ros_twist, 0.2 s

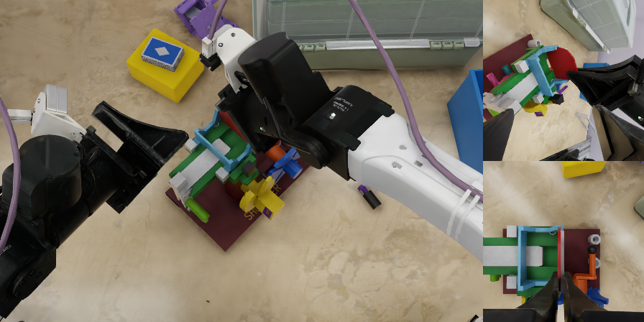R 330 6 180, 49 50 -72, 71 -70 0, 6. L 264 116 227, 78 -41 -47, 19 -55 81, 90. Camera 1 1 849, 38 1 -93, 0 -100 -1

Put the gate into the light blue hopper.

right_twist: {linear: {x: 0.009, y: 0.004, z: 0.052}, angular: {x: 0.10, y: -0.10, z: -0.02}}
right_gripper: {position: 0.026}
left_twist: {linear: {x: 0.000, y: 0.000, z: 0.000}, angular: {x: 0.00, y: 0.00, z: 0.00}}
left_gripper: {position: 0.090}
